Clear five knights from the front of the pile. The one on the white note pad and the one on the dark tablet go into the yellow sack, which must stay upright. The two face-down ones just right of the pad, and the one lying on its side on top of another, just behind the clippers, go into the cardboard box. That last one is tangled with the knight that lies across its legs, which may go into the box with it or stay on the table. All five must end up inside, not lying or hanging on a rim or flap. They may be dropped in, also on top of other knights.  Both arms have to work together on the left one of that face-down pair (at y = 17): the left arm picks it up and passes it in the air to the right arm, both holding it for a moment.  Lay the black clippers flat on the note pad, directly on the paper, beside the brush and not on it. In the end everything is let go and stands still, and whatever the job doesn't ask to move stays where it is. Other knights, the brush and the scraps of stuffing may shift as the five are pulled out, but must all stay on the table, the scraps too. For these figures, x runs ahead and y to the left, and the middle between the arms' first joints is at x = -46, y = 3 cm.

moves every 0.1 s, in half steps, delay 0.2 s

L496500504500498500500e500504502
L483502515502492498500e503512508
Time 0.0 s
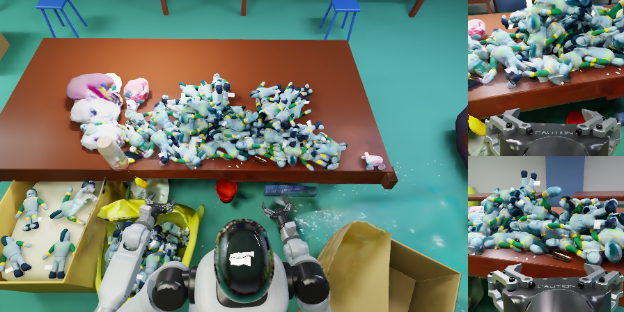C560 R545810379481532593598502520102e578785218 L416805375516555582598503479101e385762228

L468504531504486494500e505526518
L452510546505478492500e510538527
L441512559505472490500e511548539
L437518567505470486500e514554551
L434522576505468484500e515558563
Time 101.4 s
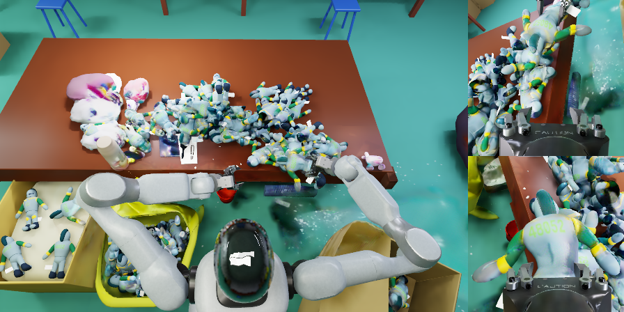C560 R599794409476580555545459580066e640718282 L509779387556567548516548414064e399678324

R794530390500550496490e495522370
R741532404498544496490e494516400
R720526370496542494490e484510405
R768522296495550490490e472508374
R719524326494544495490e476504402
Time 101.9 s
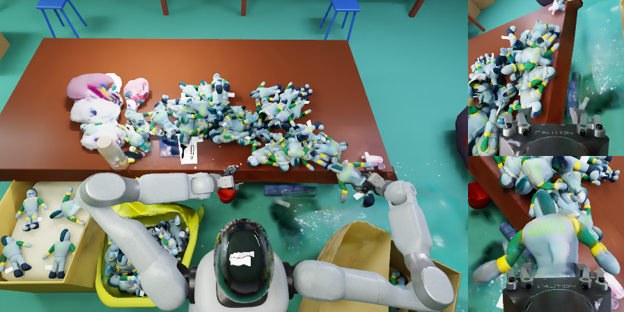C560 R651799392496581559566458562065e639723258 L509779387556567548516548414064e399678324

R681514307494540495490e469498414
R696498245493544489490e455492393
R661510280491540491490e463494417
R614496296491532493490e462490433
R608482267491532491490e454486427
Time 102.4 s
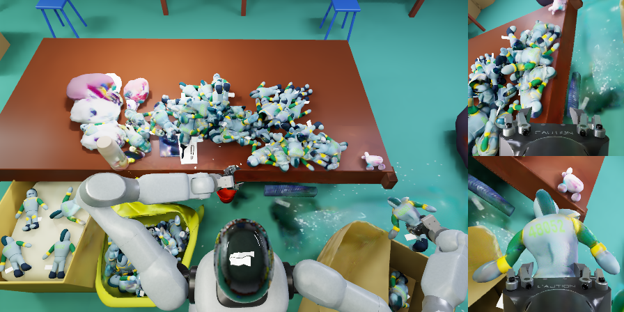C560 R711803332528583548583454532065e631723231 L509779387556567548516548414064e399678324

R590492300490530495490e463490443
R554488345492522497490e471490460
R539480362496518494490e471490462
R539488356494520496490e469490462
R513496443496508498490e489496487
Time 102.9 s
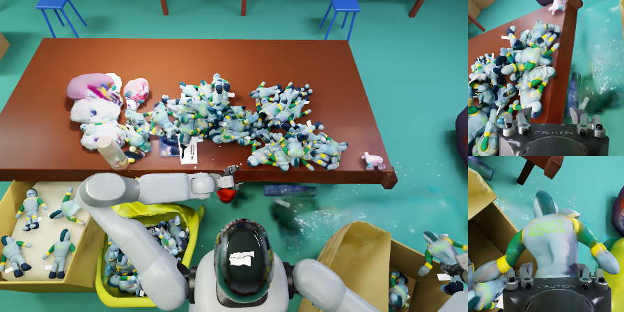C560 R728799294540583538585450519065e624721219 L509779387556567548516548414064e399678324

hold
hold
hold
hold
hold
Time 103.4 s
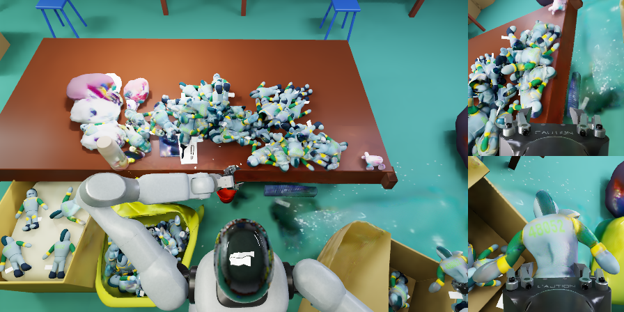C560 R731798282544583533585450515065e620720215 L509779387556567548516548414064e399678324

R500500498500500500536
R500500498500500500536
R500500498500500500532
R500500500500500500514
hold
hold
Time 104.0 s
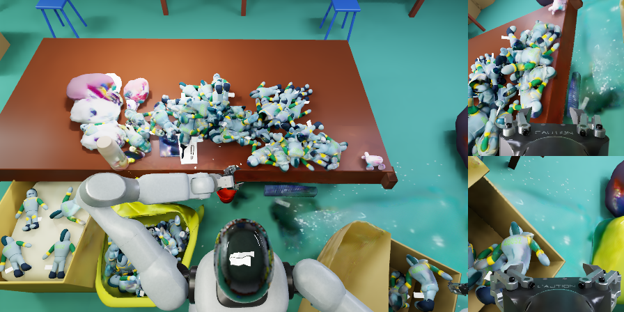C560 R731798281544583533585450515099e620720215 L509779387556567548516548414064e399678324

hold
hold
hold
hold
hold
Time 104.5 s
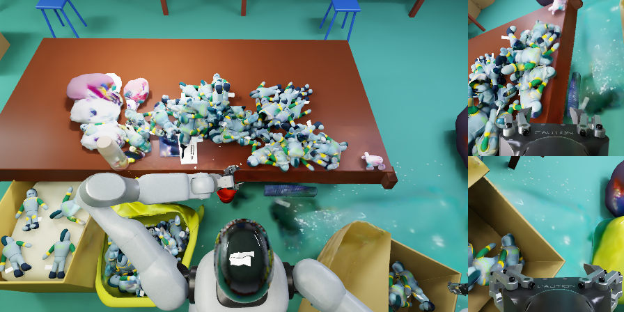C560 R731798281544583533585450515100e620720215 L509779387556567548516548414064e399678324

hold
hold
hold
hold
hold
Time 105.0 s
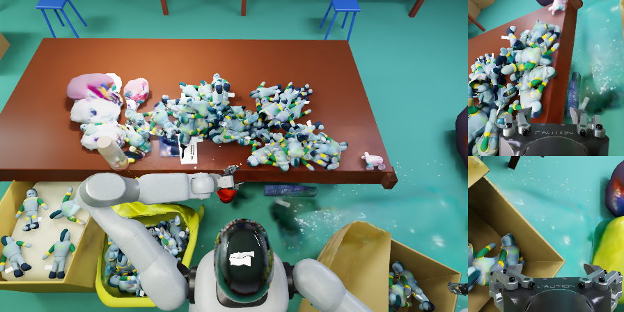C560 R731798281544583533585450515100e620720215 L509779387556567548516548414064e399678324

hold
hold
hold
hold
hold
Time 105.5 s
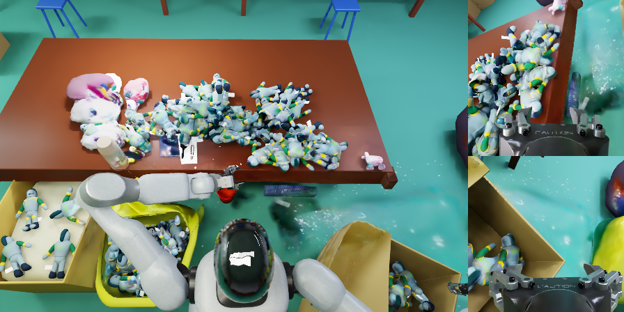C560 R731798281544583533585450515100e620720215 L509779387556567548516548414064e399678324

done
